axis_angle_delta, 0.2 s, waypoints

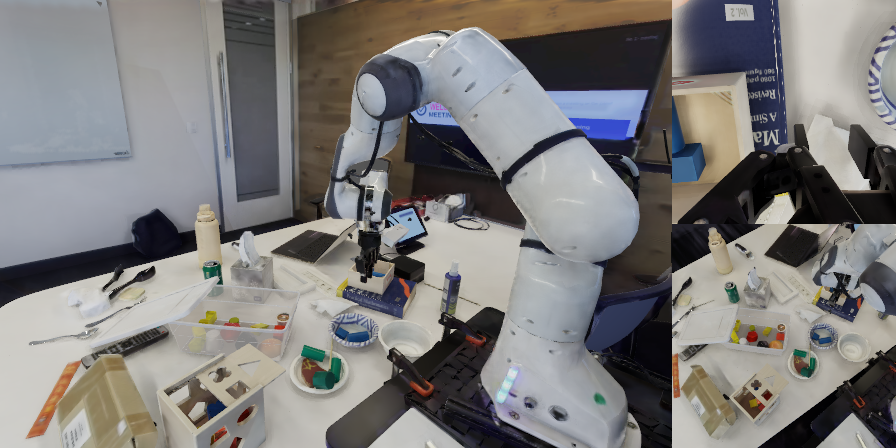R 527 -179 135, -1 1 -100, -29 96 1, 36. Camera -98 560 650, 68 -65 -33, -68 -73 3

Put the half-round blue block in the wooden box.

position: -1.3 4.5 -0.6; rotation: 0.91 0.05 -0.40 5.0; gripper: 3.6
